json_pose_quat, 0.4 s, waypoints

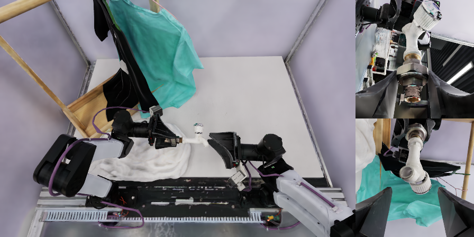R 165 -84 205, 6 100 0, -9 1 100, 66. L 171 54 205, -6 -100 -1, 27 -2 96, 40. Camera -110 13 856, 49 3 -87, 1 -100 -3
{"right": {"position": [0.165, -0.084, 0.205], "rotation": [0.053, -0.011, 0.708, 0.704], "gripper": 0.066}, "left": {"position": [0.171, 0.054, 0.205], "rotation": [0.695, 0.705, 0.076, -0.118], "gripper": 0.040}}

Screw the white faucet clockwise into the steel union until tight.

{"right": {"position": [0.166, -0.083, 0.205], "rotation": [0.051, -0.009, 0.709, 0.704]}, "left": {"position": [0.171, 0.056, 0.205], "rotation": [0.687, 0.699, 0.120, -0.161], "gripper": 0.000}}
